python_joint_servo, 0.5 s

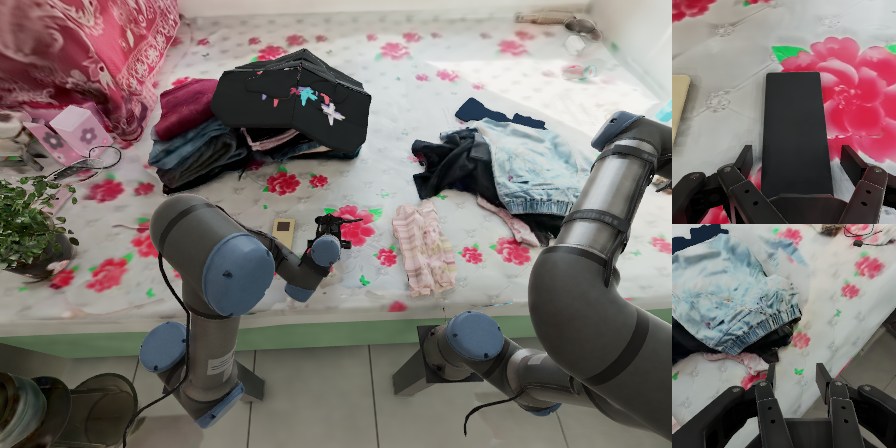R joints -131 -79 -98 -68 89 2, 297 -811 401, 31 -30 -90, -70 -72 0, 43. L joints -132 -116 -131 5 111 -34, 381 -27 11, 57 -4 -82, -7 -100 0, 87. Camera -186 -26 992, 55 -2 -84, -4 -100 0
right.servo_j([-2.286, -1.385, -1.707, -1.182, 1.554, 0.039])
right.gripper.move(0.043)
left.servo_j([-2.304, -2.023, -2.280, 0.094, 1.933, -0.586])
left.gripper.move(0.087)

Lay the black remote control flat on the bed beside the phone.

left.servo_j([-2.304, -1.945, -2.274, 0.010, 1.933, -0.585])
